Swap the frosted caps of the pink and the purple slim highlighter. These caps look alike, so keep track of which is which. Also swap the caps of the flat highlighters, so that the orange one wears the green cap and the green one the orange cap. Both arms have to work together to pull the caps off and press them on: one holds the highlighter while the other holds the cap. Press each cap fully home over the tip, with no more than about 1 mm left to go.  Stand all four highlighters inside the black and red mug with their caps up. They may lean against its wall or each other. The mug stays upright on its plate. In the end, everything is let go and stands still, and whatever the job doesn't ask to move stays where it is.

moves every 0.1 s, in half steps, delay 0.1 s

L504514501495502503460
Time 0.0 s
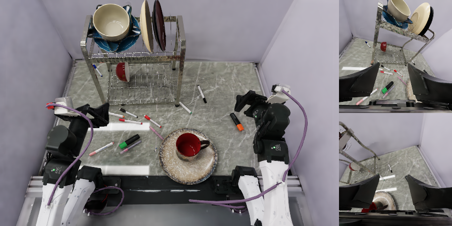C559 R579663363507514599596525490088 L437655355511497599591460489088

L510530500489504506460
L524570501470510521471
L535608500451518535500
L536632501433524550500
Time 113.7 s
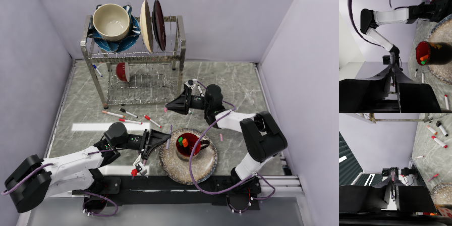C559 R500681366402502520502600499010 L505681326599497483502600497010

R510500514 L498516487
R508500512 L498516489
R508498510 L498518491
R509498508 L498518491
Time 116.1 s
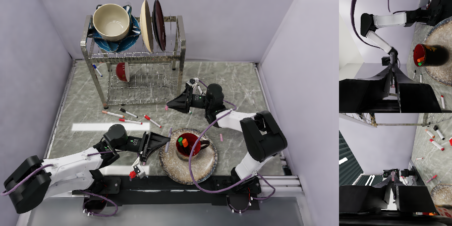C559 R501681367402502522502600498010 L502683326599499484501600495010

L403566549443456552490
L411588548428450566490
L426606547421446575490
L425620551419440582490
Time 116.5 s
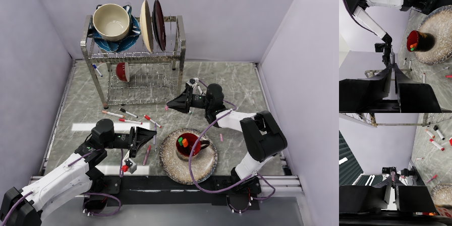C559 R501681367402502522502600498010 L489687334598518505484594470010

L420620548425436585490
L415612549431432587490
L412600546438432588490
L408590544442432589490
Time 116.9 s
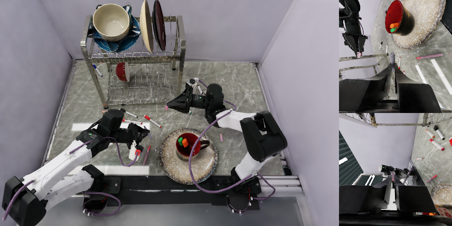C559 R501681367402502522502600498010 L479705342578560518465565432010

L408584544448436590490
L404582545452438593490
L402594544455444595490
L402600543457448598490
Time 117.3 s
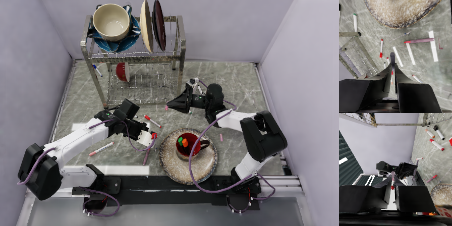C559 R501681367402502522502600498010 L468719350539591514468528410010

L417602531468460582490
L431594521478472563490
L451566509491482537490
L471544511501490518490
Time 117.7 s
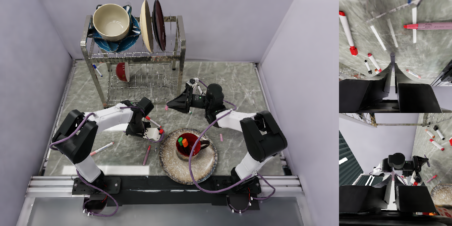C559 R501681367402502522502600498010 L458736352502600501477501403010

L486526512505494507490
L489520506
L489512502
L488508500
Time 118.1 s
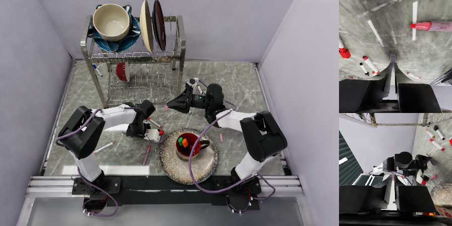C559 R501681367402502522502600498010 L458740354501600504479504402010

L488504498
L488502498
L487502495497500506490
L487502495495500505490
L489502496
L493502497
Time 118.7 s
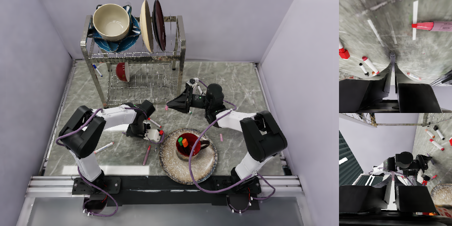C559 R501681367402502522502600498010 L457740354500600504479504402010

L494500497
L494498497
L494498497
L496498497
hold
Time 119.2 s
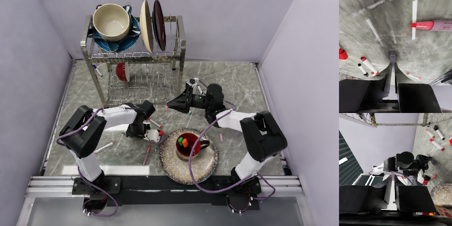C559 R501681367402502522502600498010 L457740354499600503480503402010

hold
hold
hold
L501498504
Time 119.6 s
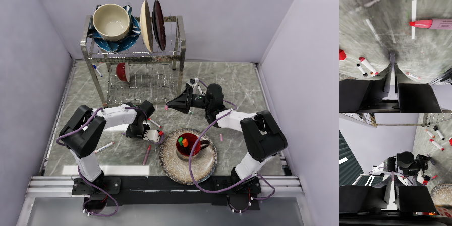C559 R501681367402502522502600498010 L456740353498600502479502402010

L501498504
L501498504
hold
L504498503
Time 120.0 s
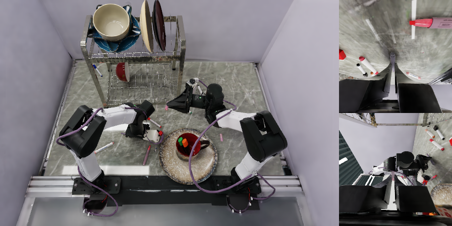C559 R501681367402502522502600498010 L456740354499600503479502402010

hold
hold
L502500500502500498516
L502500500502500500516
L502500500500500500515
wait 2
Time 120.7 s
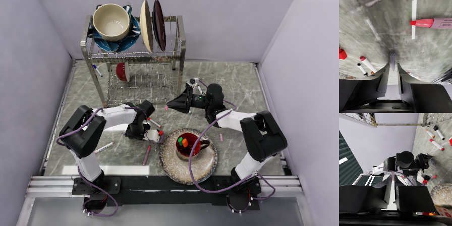C559 R501681367402502522502600498010 L456740354499600503479502402025

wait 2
L502486500
L500470500
L510440488500480500500
L517416473500462498500
L529416455502432498500
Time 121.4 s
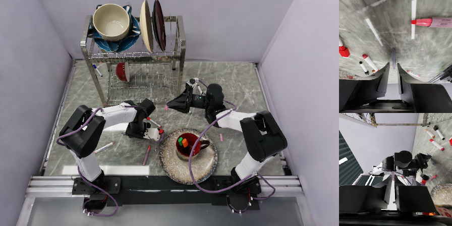C559 R501681367402502522502600498010 L457736354498600502484502401025

L536424438502410498500
L536448427500394500500
L533466425498384502500
L534476429498380500500
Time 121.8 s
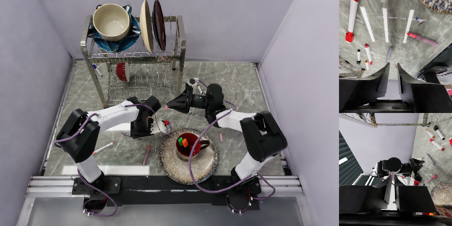C559 R501681367402502522502600498010 L464727347497600503523503403025

L537478434500378498500
L543482435502376498500
L549484436505376497500
L551496436505380497500
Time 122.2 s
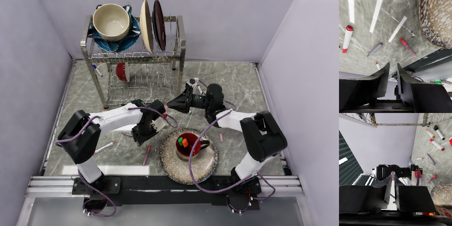C559 R501681367402502522502600498010 L470727338495600500570504428025

L549508436505384497500
L534524451503404496500
L522532470505424497500
L518522489505450493500
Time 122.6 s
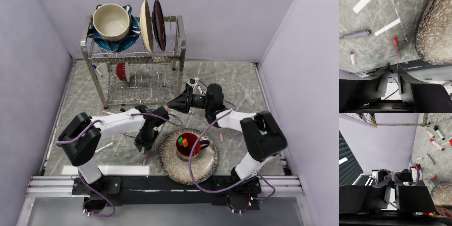C559 R501681367402502522502600498010 L475729331492600497594506466025

L517512497506470491500
L514504501506482491500
L510502500505490493500
L507500497503492494500
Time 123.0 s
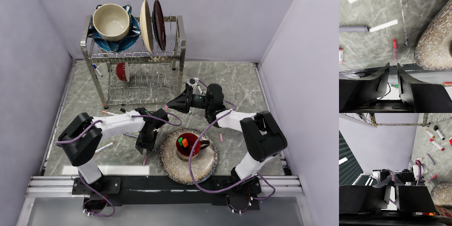C559 R501681367402502522502600498010 L477731331494600499597505477025

L505498497503494494500
L503498496503496496500
L505496497
L504496499
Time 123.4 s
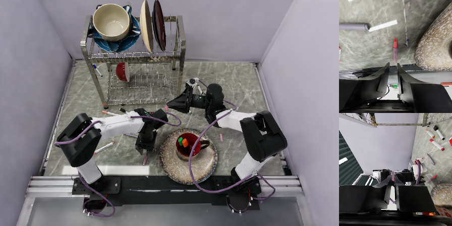C559 R501681367402502522502600498010 L477731331495600500598504480025

hold
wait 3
L502518502
L503530505
L503534507
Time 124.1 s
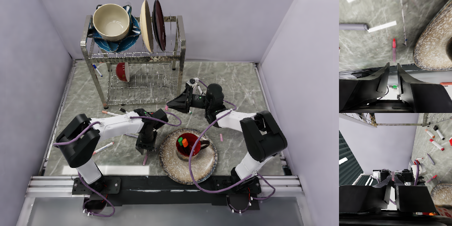C559 R501681367402502522502600498010 L477731331497600500598503480025

L503538505
L501538504
L500538502
L498536502
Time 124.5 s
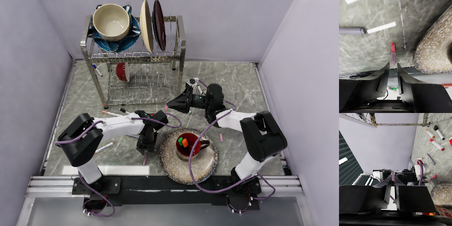C559 R501681367402502522502600498010 L478735331497600501598503480025

L498534502
L498532502
L498530502
L498530502
